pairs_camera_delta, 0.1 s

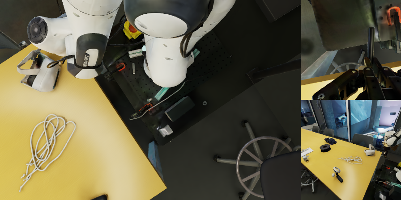R -242 -186 886, 15 -2 99, 38 92 -3, 9. Camera 997, 0 -2 -100

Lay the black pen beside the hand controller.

position x=+5 y=+98 z=+0 rotation rx=+0.3 ry=-0.3 rz=-0.6 grip=-9
